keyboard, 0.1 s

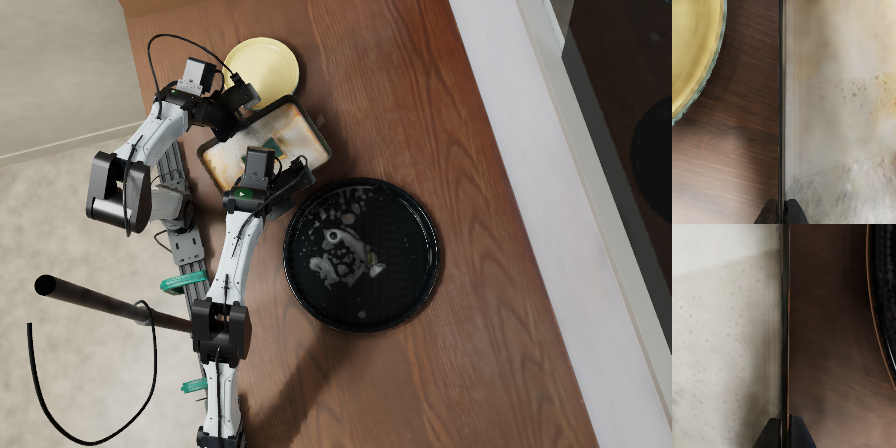R -123 1373 370, 22 92 34, 53 18 -83, 3. L -210 1364 525, 52 84 13, 52 -19 -83, 2. Camera 1458, 0 98 21, 100 0 0

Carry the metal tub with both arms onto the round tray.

R> x3 L> x2
